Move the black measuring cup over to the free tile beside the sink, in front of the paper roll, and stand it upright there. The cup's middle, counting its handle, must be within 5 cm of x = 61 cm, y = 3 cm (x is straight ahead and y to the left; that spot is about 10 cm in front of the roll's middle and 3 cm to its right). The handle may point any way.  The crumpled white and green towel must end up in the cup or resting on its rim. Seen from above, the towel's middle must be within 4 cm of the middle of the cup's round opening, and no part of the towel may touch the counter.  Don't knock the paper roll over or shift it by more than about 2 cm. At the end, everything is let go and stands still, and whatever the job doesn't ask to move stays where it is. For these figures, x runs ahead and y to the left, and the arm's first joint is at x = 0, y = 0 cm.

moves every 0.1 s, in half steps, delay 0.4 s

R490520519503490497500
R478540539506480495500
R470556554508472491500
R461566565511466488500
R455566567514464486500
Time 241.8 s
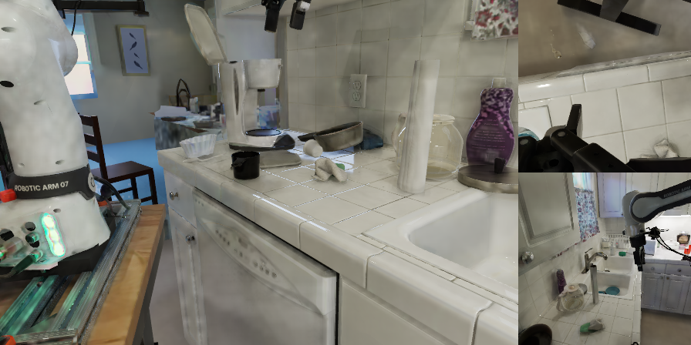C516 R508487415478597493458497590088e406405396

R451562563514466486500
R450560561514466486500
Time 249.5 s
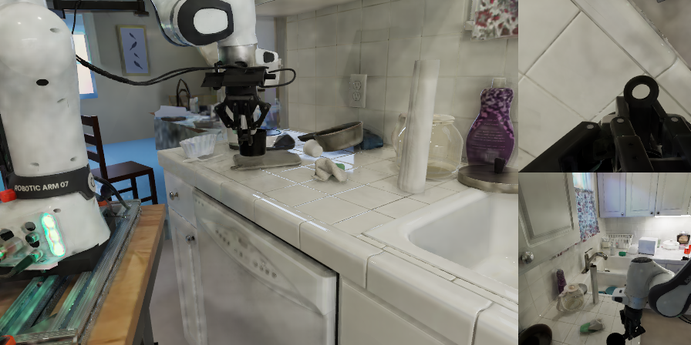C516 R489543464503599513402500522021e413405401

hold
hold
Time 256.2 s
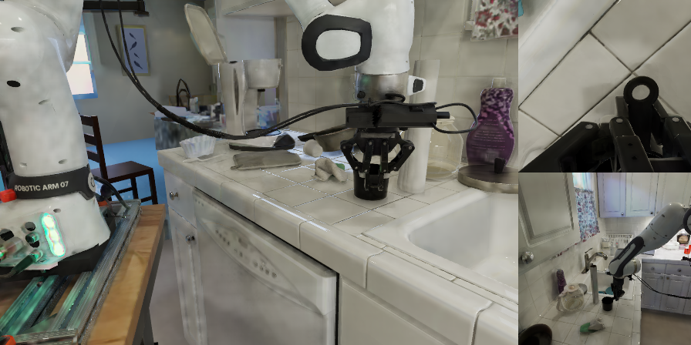C516 R552559418504599514402501522027e458422408

R503484497
R500486497
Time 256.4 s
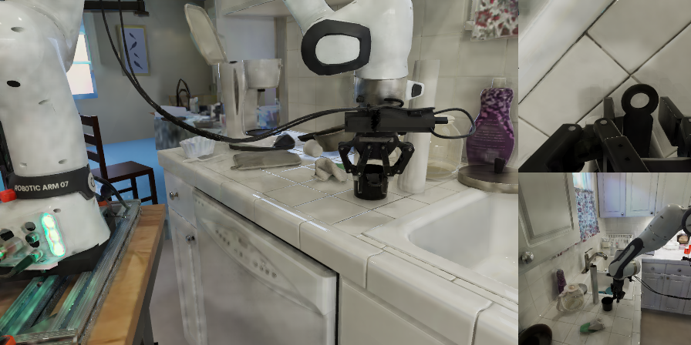C516 R552561419503599513402500521046e458422408

R497488497
R495492497
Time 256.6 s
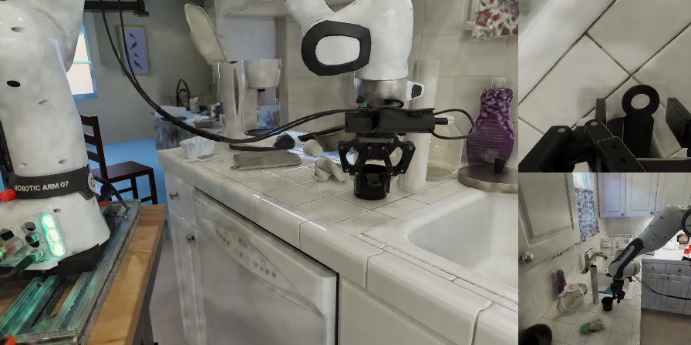C516 R552561419503599513402500521053e458423408

R492496499
R490500501
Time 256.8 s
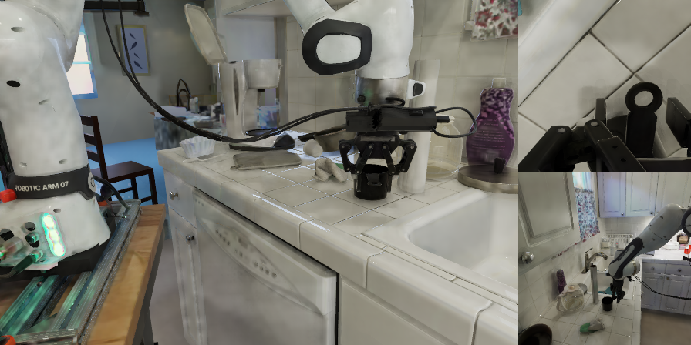C516 R553560419504599513402501521053e458422408

R492502499
R494494500
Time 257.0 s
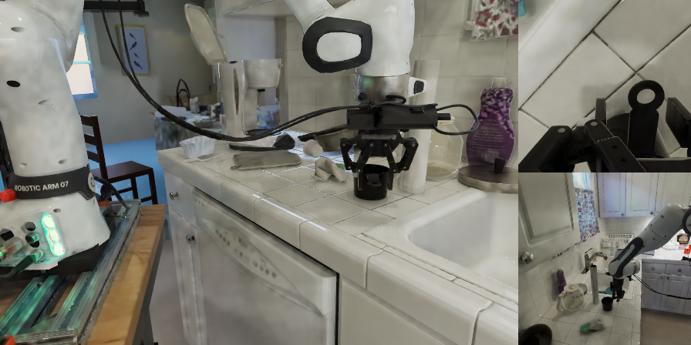C516 R553559418504599513402501522053e458422408

R494484500
R495442512499498498510
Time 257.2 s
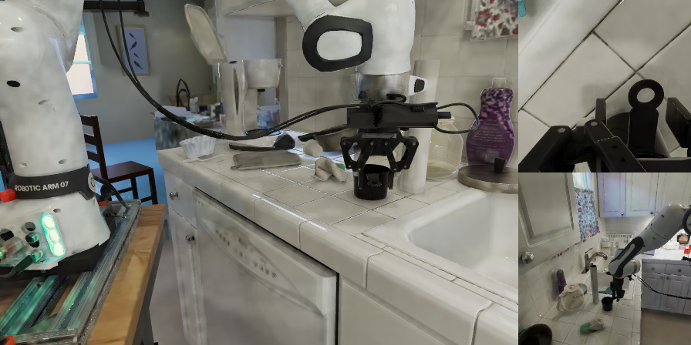C516 R553559418504599514403501522053e458422408

R494404524499498498510
R488402547497502500515
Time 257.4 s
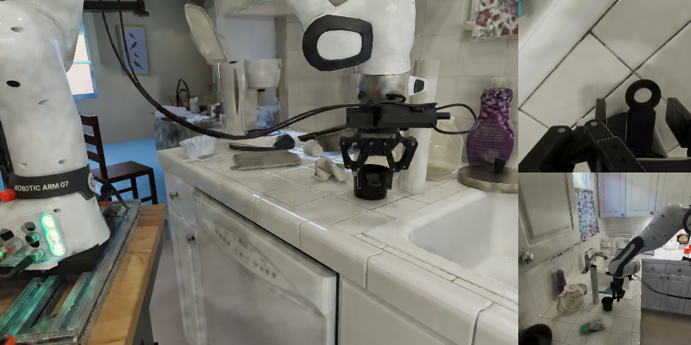C516 R553559418504599514403500523053e458422408

R483414567494508500507
R481438576494512500505
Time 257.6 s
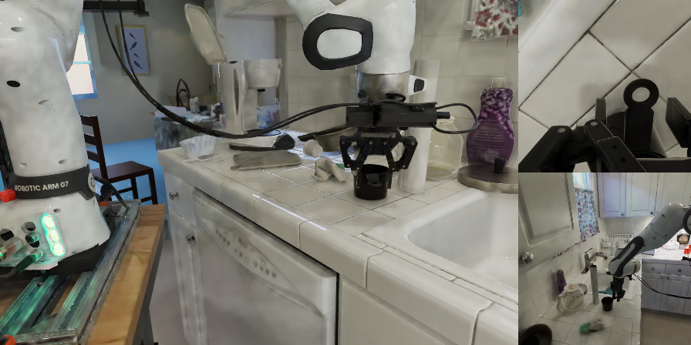C516 R553558419503599514403500523054e457421408

R476468583493512501504
R475488584493514501500
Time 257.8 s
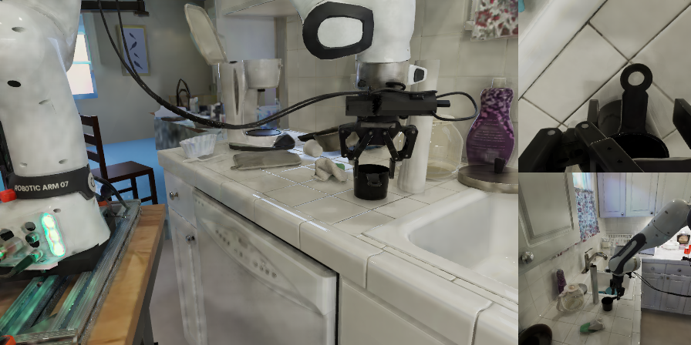C516 R553552420503599514403500523064e454419407

R476498583492514499500
R479500586492514499505
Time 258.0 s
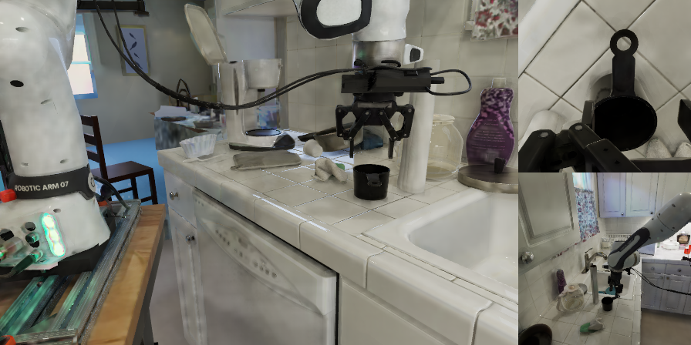C516 R552544426504599514403500525070e450417408

R481498589492516499505
R484496592493516498500
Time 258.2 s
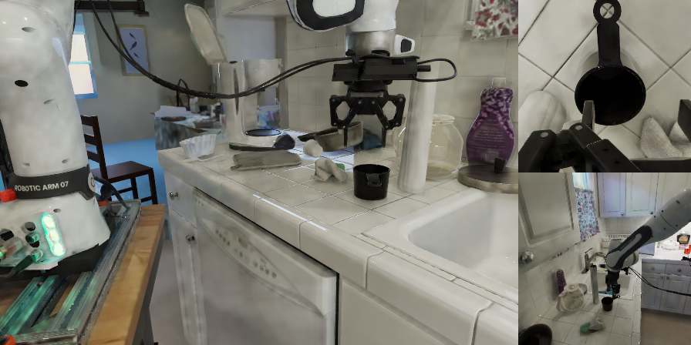C516 R550541433504599513404500529072e447415409

R487494593493516498500
R491492594493514498500
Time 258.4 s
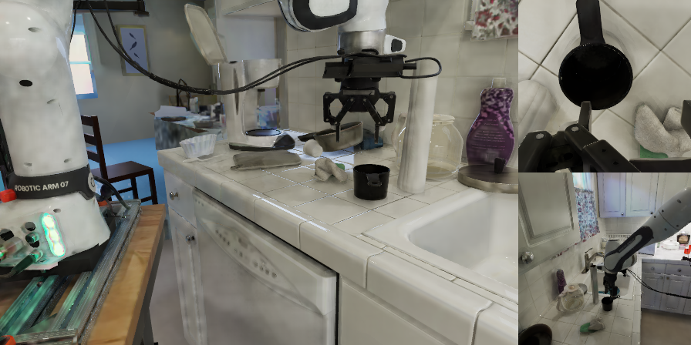C516 R548541439503599511405500532075e446415411

R496494588493514498500
R500498565495510497500
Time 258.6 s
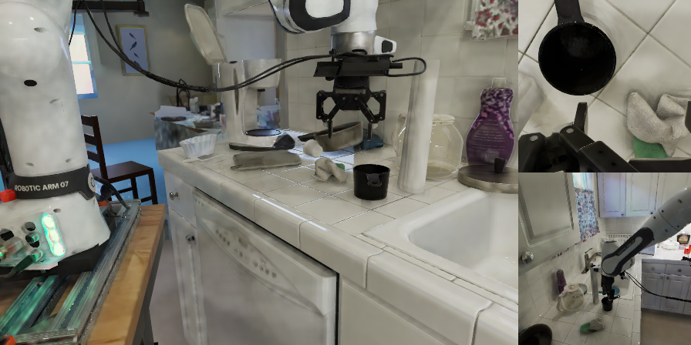C516 R545541448503600509407500537079e445415413

R502502556493508498508
R506506547494506500508
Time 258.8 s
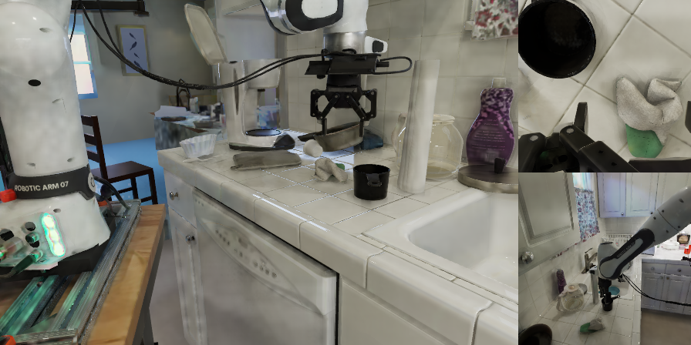C516 R544540453503600508409500540079e445415414

R508506546494506500507
R509508542494506500500
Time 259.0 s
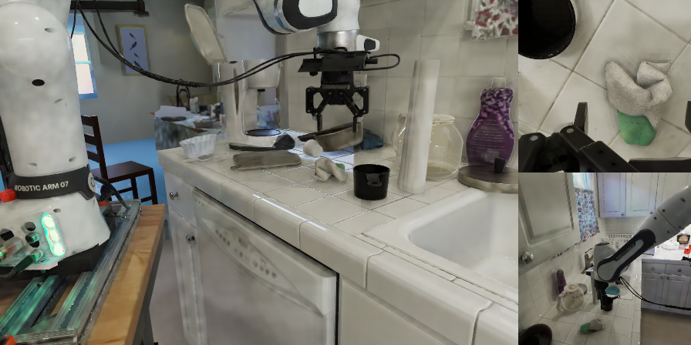C516 R542539459504600507410501544079e444415416

R510510539494504500500
R510512533
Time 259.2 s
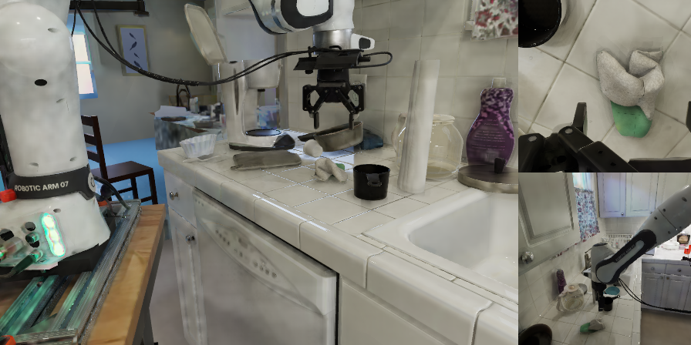C516 R541538463504600506411501546084e443415417

R510512531
R510512528496502498500
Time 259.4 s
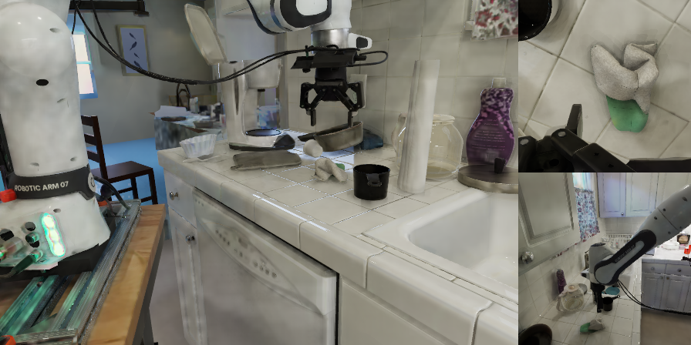C516 R541538467504600505412501548088e443415418

R510512528
R510510528
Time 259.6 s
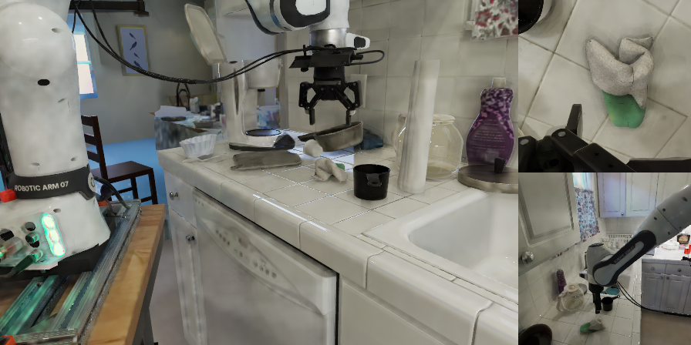C516 R540537468504600505413501549088e443416418

R511510522
R511512517
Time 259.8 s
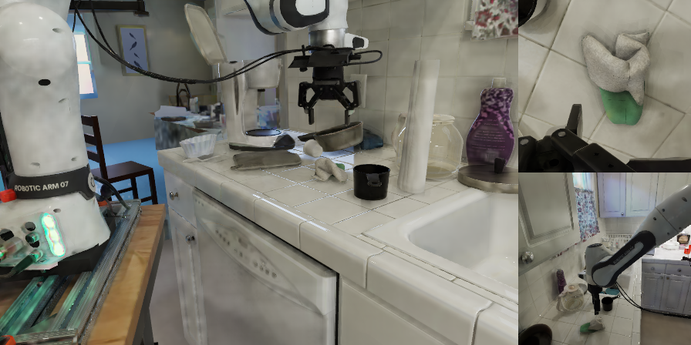C516 R540537470504600505413502550088e444416419

R513512512
R513512510
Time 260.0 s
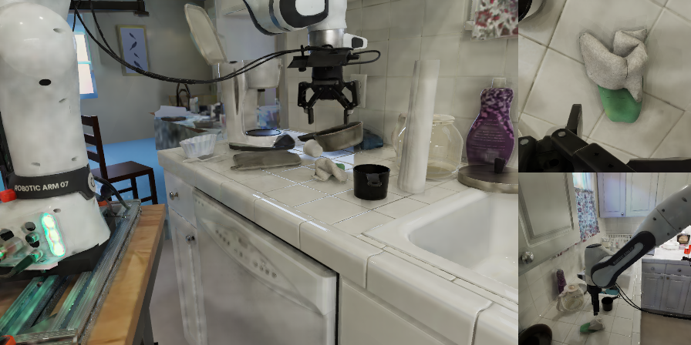C516 R540537471505600504414502550088e444416420

R513512510
R513512510
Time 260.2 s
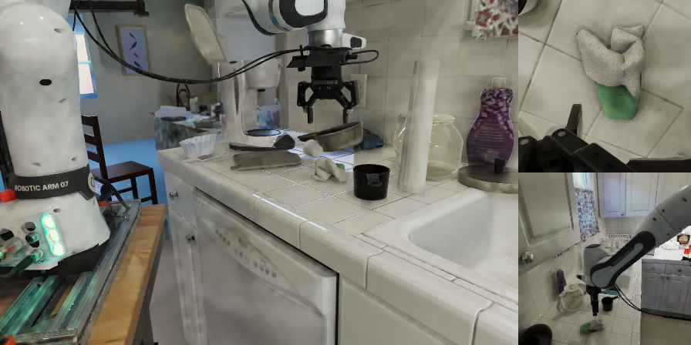C516 R540537472505600504414502551088e444416420

R511512509
R508510506
